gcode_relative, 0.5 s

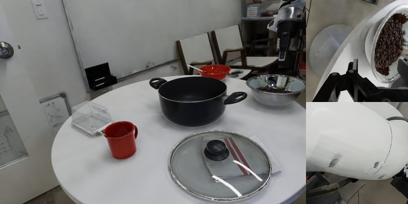R 444 -418 120, -10 58 -81, -14 79 59, 63. Camera 233 527 398, 65 -63 -42, -73 -68 -12

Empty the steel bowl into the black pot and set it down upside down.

G91 G1 X-4.3 Y34.9 Z-46.9 A-0.1 B-0.2 C0.1 S50.0
